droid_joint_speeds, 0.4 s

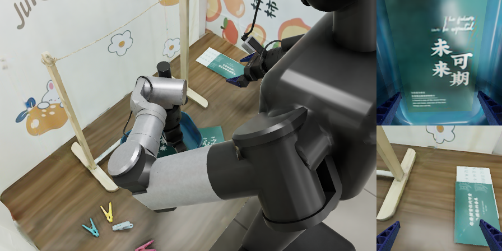R joints 24 -13 7 -134 -12 48 -93, 338 -223 106, 79 11 -60, 15 -99 2, 103. L joints -52 35 -58 -88 56 81 -38, 345 100 22, 0 -2 -100, 94 -35 1, 100. Camera -40 459 929, 36 -41 -84, -76 -65 0

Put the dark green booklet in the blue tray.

[0.00, 0.00, 0.00, 0.00, 0.00, 0.00, 0.00, 0.00, -0.03, 0.05, 0.03, -0.11, 0.04, 0.08, -0.04, 0.00]
